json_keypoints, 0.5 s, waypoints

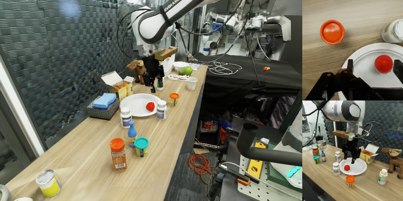R 573 -34 110, -26 -2 -97, 5 100 -3, 63. Camera 246 588 470, 43 -74 -52, -86 -50 0
{"arm": {"points": [604.0, -31.9, 225.4, 570.9, -75.6, 110.8, 574.9, 7.3, 108.2]}}

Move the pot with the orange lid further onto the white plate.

{"arm": {"points": [513.1, -106.5, 209.4, 511.0, -156.7, 89.4, 515.0, -56.5, 89.3]}}
